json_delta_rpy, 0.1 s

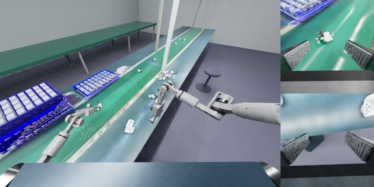R 470 -122 101, -5 5 -100, 73 -67 -7, 81. L 608 432 83, 75 -2 -66, 0 -100 3, 81. Base. Camera 56 0 815, 71 0 -70, 0 -100 -1

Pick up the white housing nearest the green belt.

{"base": {"forward": 0.2, "left": 0.8, "turn_left": 0.6}}
